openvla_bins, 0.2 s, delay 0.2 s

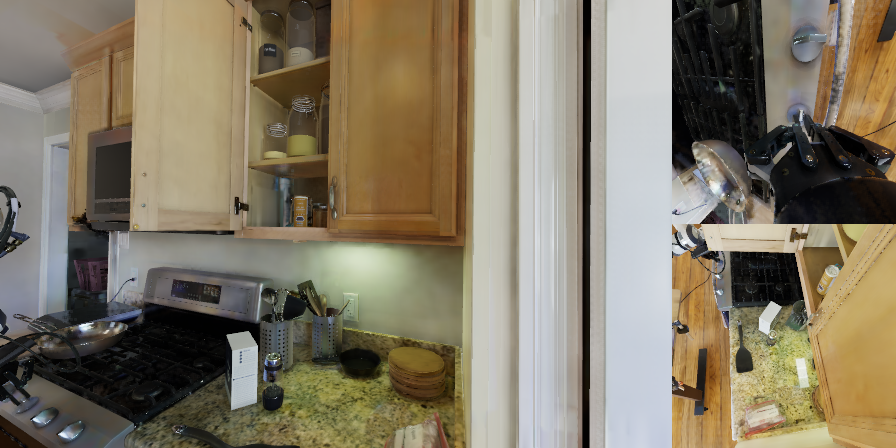R -878 482 749, 18 90 41, -35 44 -82, 17. Camera 519, 2 -100 1

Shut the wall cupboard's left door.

127 117 123 128 129 127 127
